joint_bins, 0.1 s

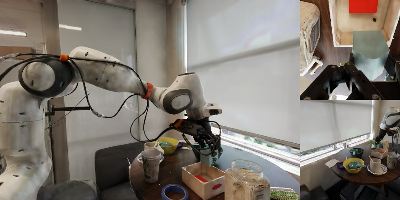R joints -11 5 0 -109 4 134 -11, 656 -116 140, 34 -1 -94, 1 100 0, 51. Camera 169 -554 402, 44 90 -6, 90 -44 -2

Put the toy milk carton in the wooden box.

128 128 128 128 128 128 128 31
